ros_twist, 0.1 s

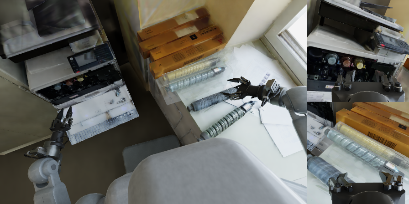R 360 -448 117, 61 37 -70, 65 -74 18, 80. L 453 364 104, 95 -24 -19, -16 -92 35, 52. Camera 113 3 839, 34 -9 -94, -26 -97 0

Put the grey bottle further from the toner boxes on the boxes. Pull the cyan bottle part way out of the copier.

right_twist: {linear: {x: -0.113, y: 0.013, z: 0.004}, angular: {x: -0.45, y: 0.09, z: 0.57}}
right_gripper: {position: 0.080}
left_twist: {linear: {x: 0.067, y: 0.036, z: -0.054}, angular: {x: -0.64, y: 0.02, z: 0.15}}
left_gripper: {position: 0.051}
